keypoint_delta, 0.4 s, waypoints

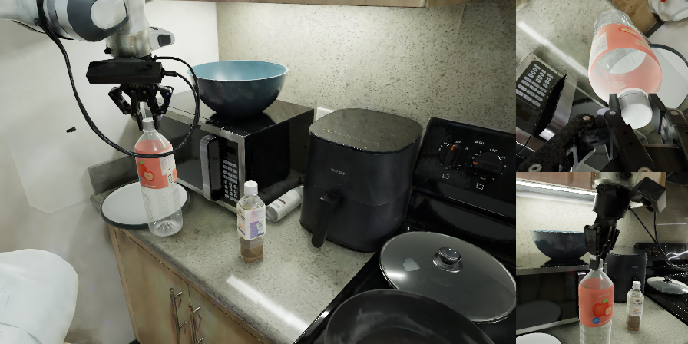R -250 278 772, 1 98 21, -100 1 -1, 32. Camera 618, 0 46 89, 100 0 0

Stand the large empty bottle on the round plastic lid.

R416484650455501504519500496
